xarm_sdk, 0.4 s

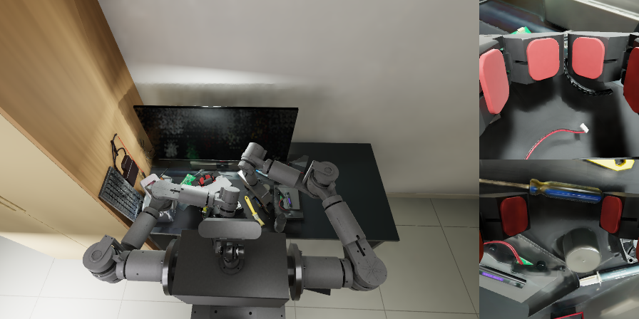R 434 -110 21, 16 -17 -97, 76 65 0, 53. L 546 211 60, 70 38 -61, 46 -89 -3, 1. Camera -176 -44 1320, 56 4 -83, 4 -100 -2
right.set_servo_cartesian([433.8, -110.3, 21.3, 179.8, 13.4, 130.8])
right.set_gripper_position(424)
left.set_servo_cartesian([546.1, 210.9, 60.1, -177.5, -52.6, 25.1])
left.set_gripper_position(11)

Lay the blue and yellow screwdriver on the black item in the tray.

right.set_servo_cartesian([435.2, -124.2, 75.1, 179.9, 13.6, 128.8])
right.set_gripper_position(341)
left.set_gripper_position(0)
